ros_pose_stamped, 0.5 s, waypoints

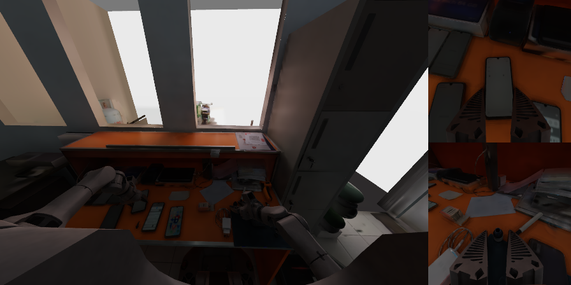R 270 -109 28, 65 37 -67, 50 -87 0, 57. L 289 514 14, 36 11 -93, 30 -95 0, 80. Base. Camera -232 24 735, 89 1 -46, 1 -100 0
right_pose: {position: {x: 0.2702, y: -0.1093, z: 0.0278}, orientation: {x: -0.881, y: -0.237, z: -0.395, w: 0.106}}
right_gripper: {position: 0.0569}
left_pose: {position: {x: 0.2887, y: 0.5137, z: 0.0142}, orientation: {x: -0.971, y: -0.148, z: -0.188, w: 0.028}}
left_gripper: {position: 0.0797}
base: {forward: 0.0000, left: 0.0000, turn_left: 0.000}

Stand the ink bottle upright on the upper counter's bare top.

right_pose: {position: {x: 0.2705, y: -0.1092, z: 0.0279}, orientation: {x: -0.881, y: -0.237, z: -0.395, w: 0.107}}
right_gripper: {position: 0.0296}
left_pose: {position: {x: 0.2889, y: 0.5137, z: 0.0141}, orientation: {x: -0.970, y: -0.149, z: -0.188, w: 0.026}}
left_gripper: {position: 0.0730}
base: {forward: 0.0000, left: 0.0000, turn_left: 0.001}
